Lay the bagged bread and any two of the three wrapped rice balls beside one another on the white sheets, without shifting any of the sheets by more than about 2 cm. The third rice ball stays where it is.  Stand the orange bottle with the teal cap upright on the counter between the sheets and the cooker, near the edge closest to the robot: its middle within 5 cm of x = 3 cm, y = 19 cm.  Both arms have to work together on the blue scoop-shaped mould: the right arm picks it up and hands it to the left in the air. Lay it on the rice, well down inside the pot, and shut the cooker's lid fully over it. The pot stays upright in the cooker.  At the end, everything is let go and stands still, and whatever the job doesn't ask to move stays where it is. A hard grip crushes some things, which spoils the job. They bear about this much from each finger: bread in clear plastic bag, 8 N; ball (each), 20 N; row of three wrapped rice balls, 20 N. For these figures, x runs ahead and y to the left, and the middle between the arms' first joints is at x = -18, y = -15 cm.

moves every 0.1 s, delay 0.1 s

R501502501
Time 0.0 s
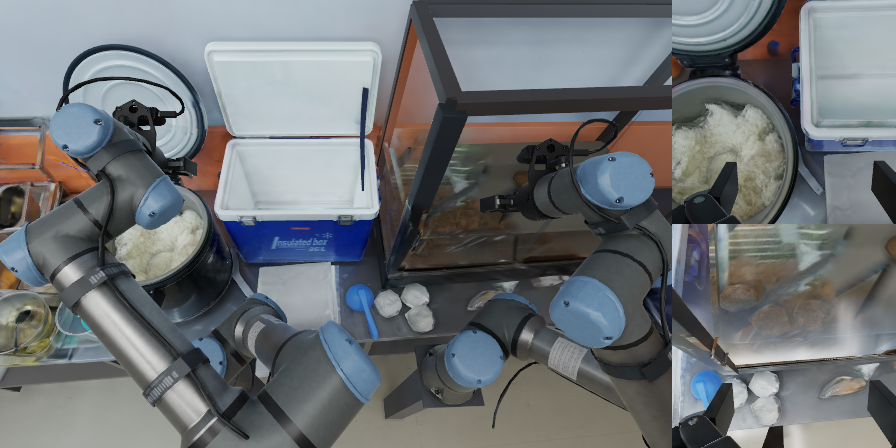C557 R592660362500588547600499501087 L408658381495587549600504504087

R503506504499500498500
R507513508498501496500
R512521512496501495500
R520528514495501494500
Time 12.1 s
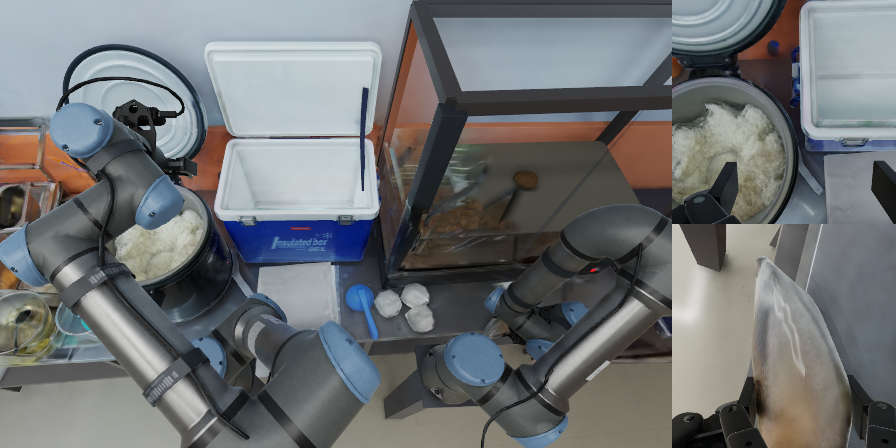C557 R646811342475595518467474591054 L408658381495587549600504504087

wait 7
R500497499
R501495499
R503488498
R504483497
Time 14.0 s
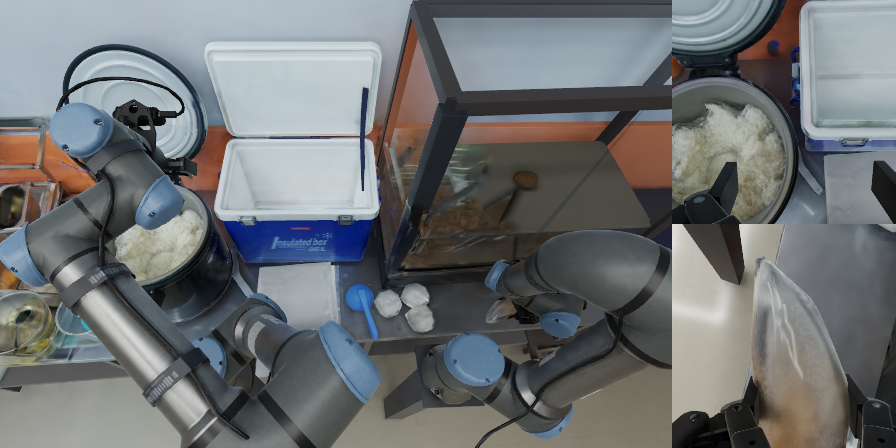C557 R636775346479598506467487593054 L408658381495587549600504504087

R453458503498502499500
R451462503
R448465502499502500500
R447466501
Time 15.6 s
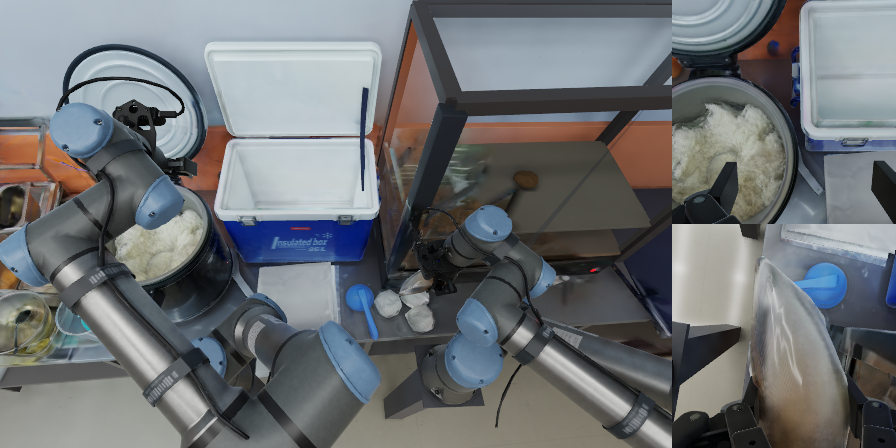C557 R557721346481598503476492597054 L408658381495587549600504504087

R447467502499502500500
R447467502499503500500
R466479501
R486491500
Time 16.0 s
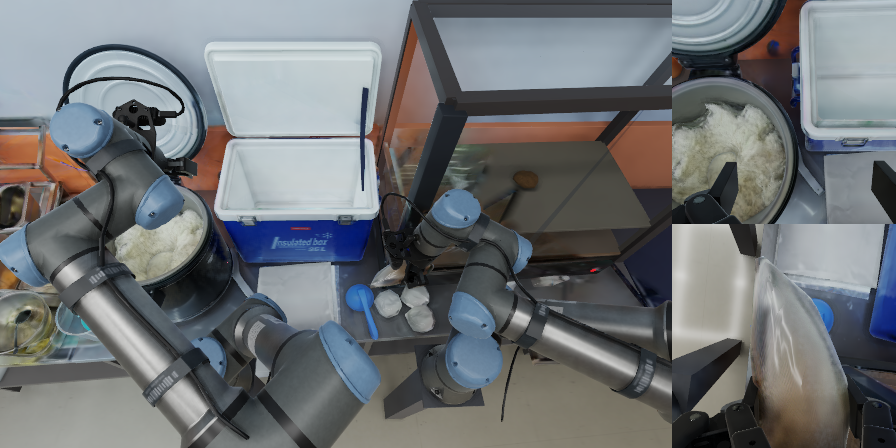C557 R540711346481598503479493597054 L408658381495587549600504504087

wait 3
R498501501
R492502504
R482503509500501500500
R473505514500502500500
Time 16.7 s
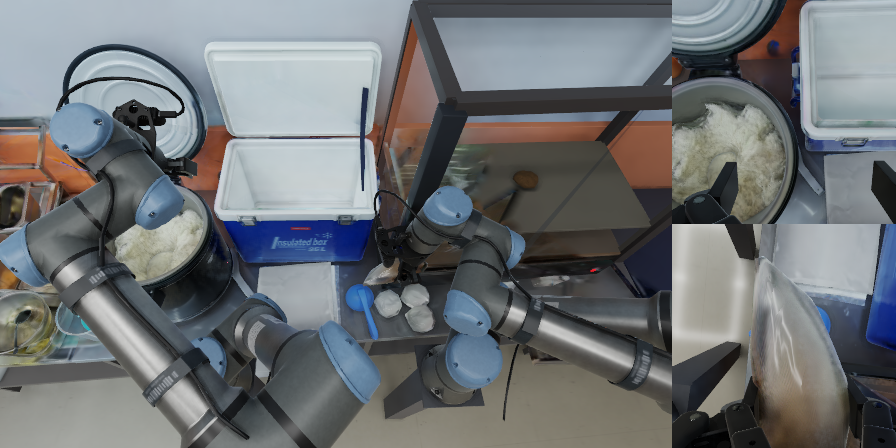C557 R537710347481598503479493598054 L408658381495587549600504504087

R464508519500503500500
R457514523500503500500
R450519526500504500500
R445526527500504500500
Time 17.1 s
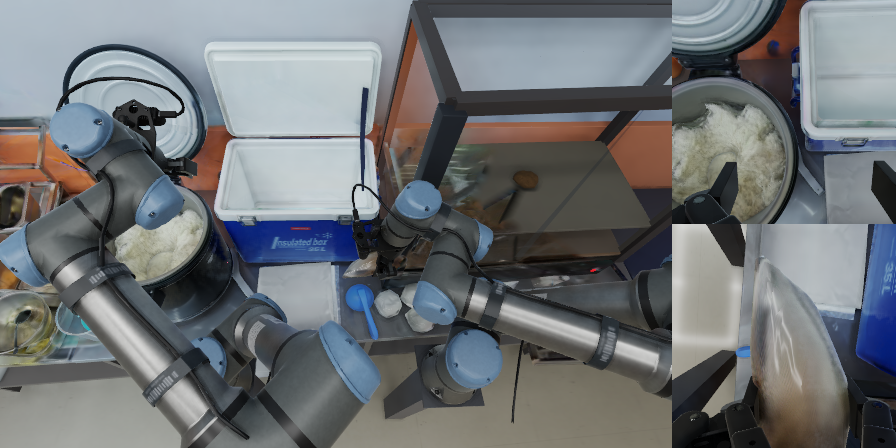C557 R521715355482598504483493598054 L408658381495587549600504504087

R441533528500504500500
R440542528500504500500
R441549528500505500500
R443557527500505499500
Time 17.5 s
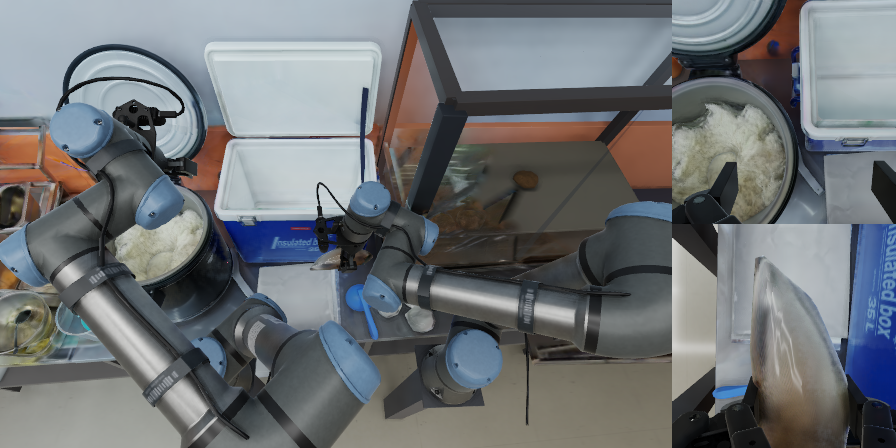C557 R501727363482598505488493599054 L408658381495587549600504504087

R446564525500505499500
R450571522500505500500
R456575518500505500500
R463577515500505500500
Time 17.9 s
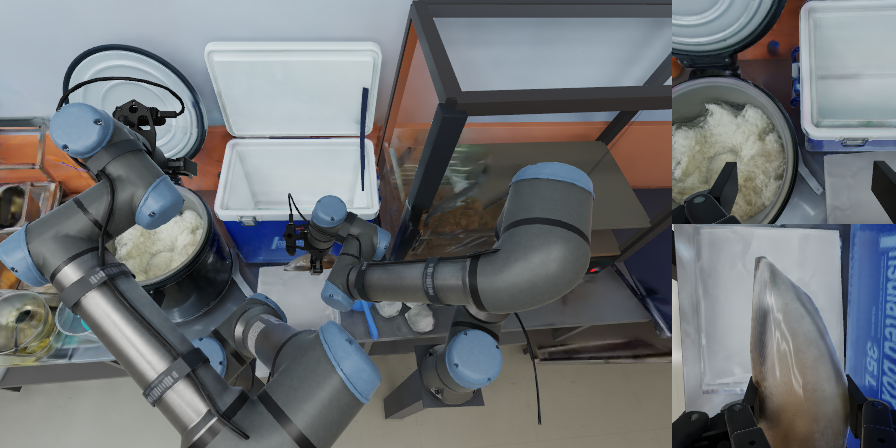C557 R479754372482598506496493600054 L408658381495587549600504504087

R470577511500505500500
R478575508500505500500
R484571505500504500500
R489565503500503500500
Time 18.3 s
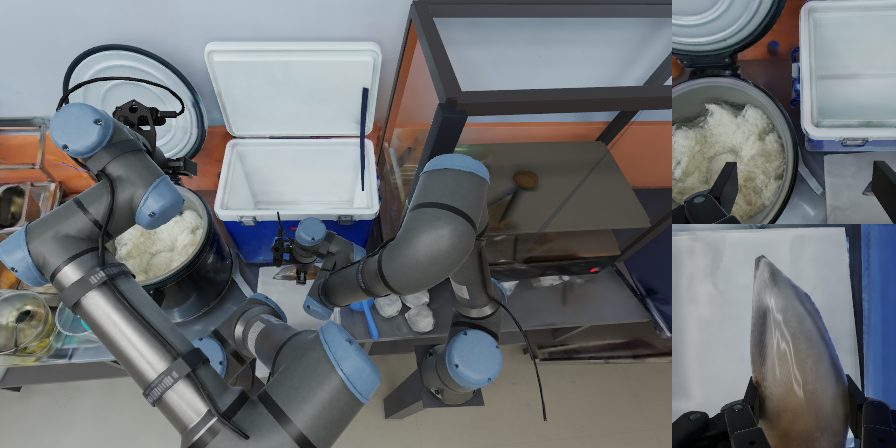C557 R471778375483598507501493600054 L408658381495587549600504504087

R493557501500503500500
R496547500
R499534499
R500521499500501500500
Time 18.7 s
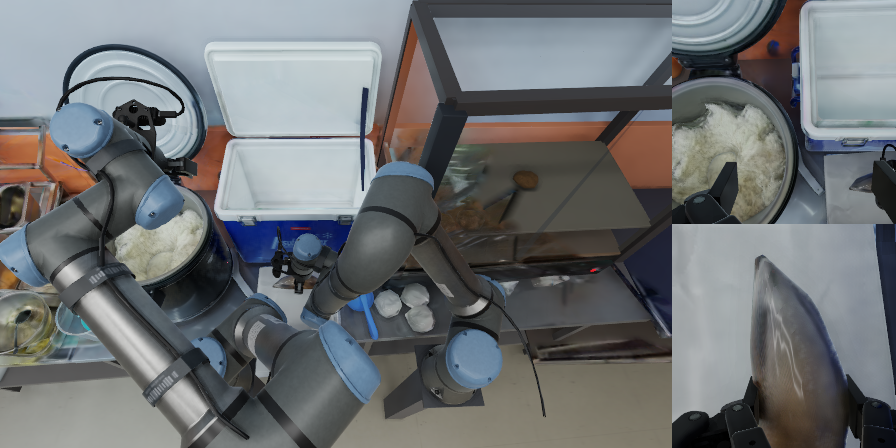C557 R468799375483598507504493600054 L408658381495587549600504504087

R500509499
R499503500
hold
hold
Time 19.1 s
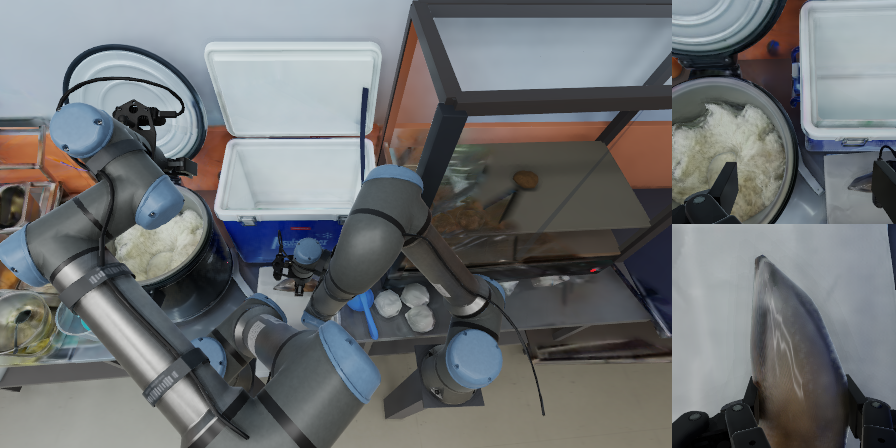C557 R468802375483598508505493600054 L408658381495587549600504504087

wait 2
R500506500
R500512500
R500511500
R500509500
R500509500
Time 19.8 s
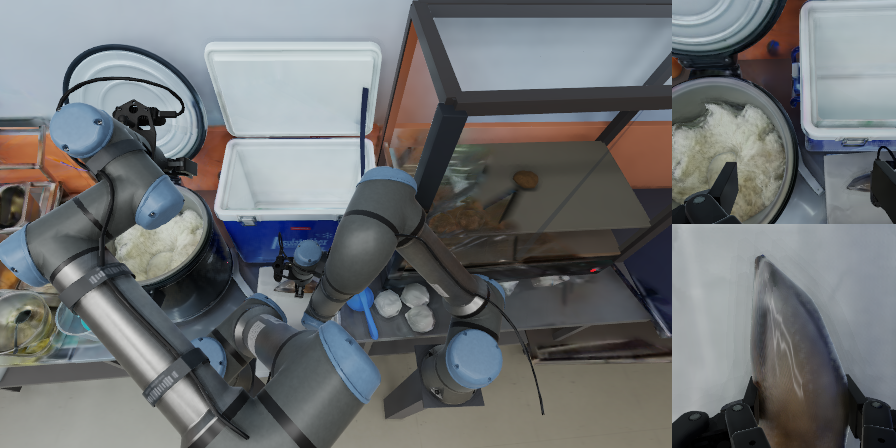C557 R468805375483598508505493600054 L408658381495587549600504504087

R500509500
R500506500
R500502500
hold
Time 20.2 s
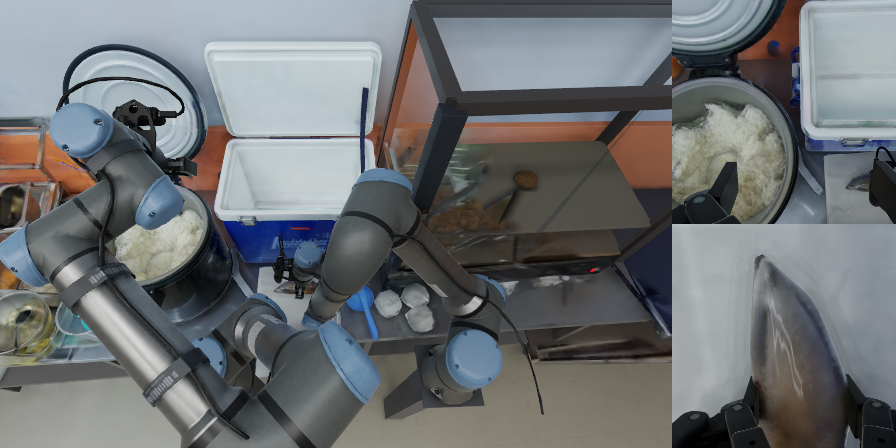C557 R468808375483598508505493600054 L408658381495587549600504504087

R500500500500500500516
R500500500500500500516
R500500500500500500516
hold
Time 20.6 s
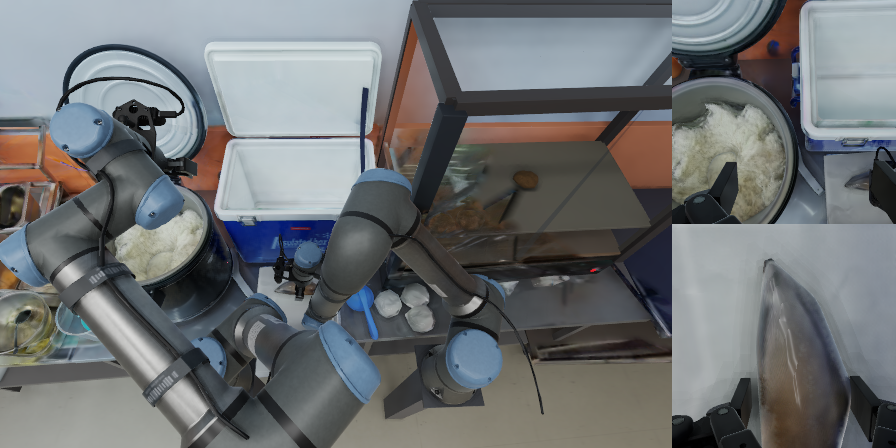C557 R468808375483598508505493600068 L408658381495587549600504504087

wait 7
R500498500
R500495500
R500487500
R500481500
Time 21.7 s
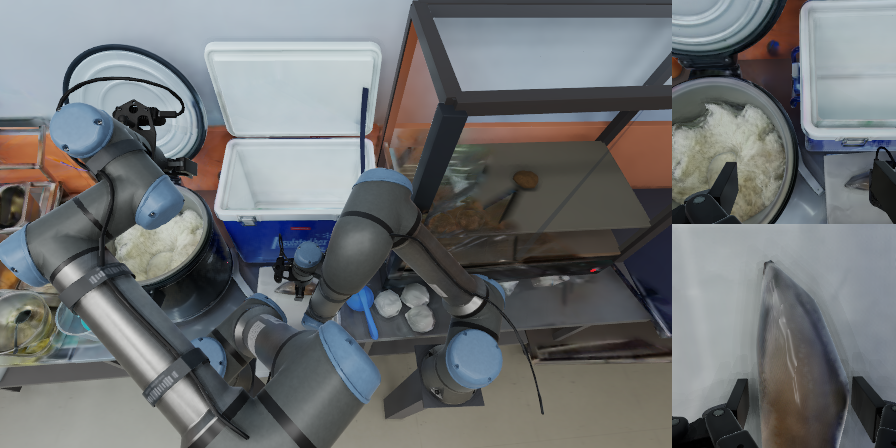C557 R468807375483598508505493600070 L408658381495587549600504504087

R500473500
R500470500
R506458493500500500517
R513451487500500500517
